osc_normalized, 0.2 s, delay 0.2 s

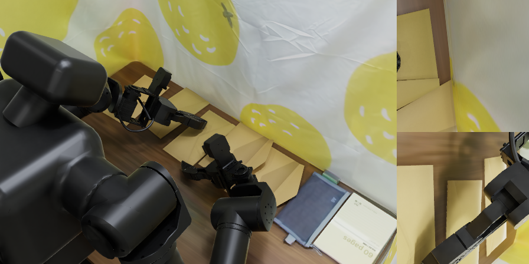R 397 -32 24, 21 84 -50, 98 -18 10, 71. L 510 33 21, 63 -49 -60, -40 -87 29, 0. Camera -218 -544 1056, 51 41 -76, 63 -78 0

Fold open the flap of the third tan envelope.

[-0.006, -0.007, -0.036, 0.000, 0.000, 0.000, -0.30, 0.000, 0.000, 0.000, 0.000, 0.000, 0.000, 1.00]
